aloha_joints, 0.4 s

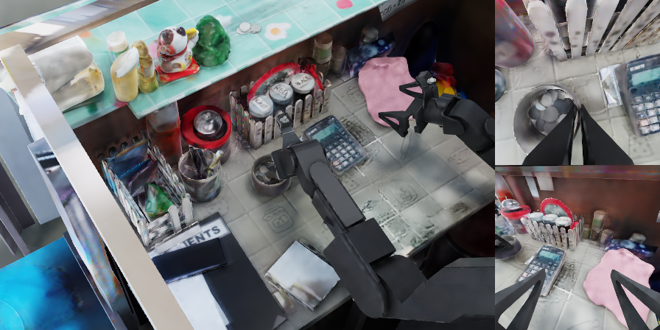R joints 1 4 -1 -113 -4 0 42, 448 -222 130, 94 1 -35, 1 -100 1, 99. L joints 38 -1 -26 64 18 -10 -68, 581 24 50, 43 -28 -86, -54 -84 0, 9. Camera 155 756 1267, 34 -46 -82, -81 -59 0
[0.669, -0.014, -0.456, 1.119, 0.316, -0.169, -1.183, 0.09, 0.015, 0.071, -0.021, -1.971, -0.074, 0.000, 0.740, 0.99]

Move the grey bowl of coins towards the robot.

[0.537, -0.023, -0.464, 1.390, 0.291, -0.107, -1.265, 0.00, 0.015, 0.071, -0.021, -1.971, -0.074, 0.000, 0.740, 1.00]
